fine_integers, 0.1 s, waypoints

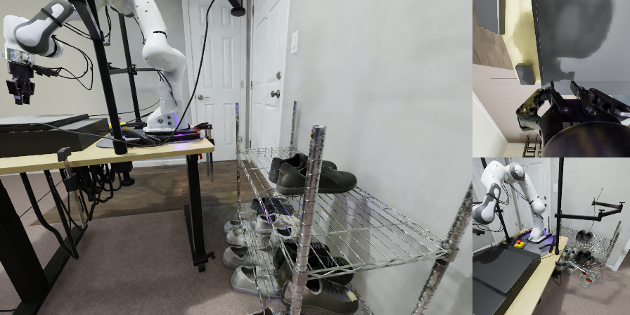R -648 132 191, -27 2 -96, -1 -100 -1, 45. Camera -47 -1039 217, 34 88 -33, 93 -36 -1
-64817,13208,19083,-30987,154,4251,4507

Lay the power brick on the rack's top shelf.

-63524,14383,21029,-31110,37,4004,8740
